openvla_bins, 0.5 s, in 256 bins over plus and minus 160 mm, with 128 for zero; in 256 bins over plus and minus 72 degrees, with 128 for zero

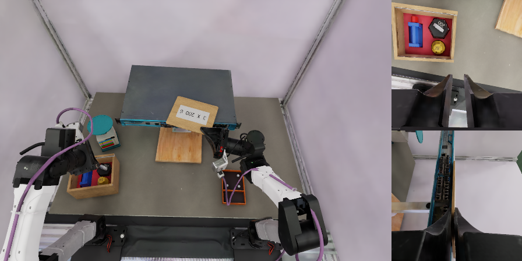R 28 3 805, -98 -21 6, 6 -52 -85, 4. L -353 117 750, -3 -2 100, 96 -29 3, 19. Camera 964, 3 -57 -82

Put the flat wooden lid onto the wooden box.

118 161 98 145 125 117 0 128 128 128 128 128 128 53
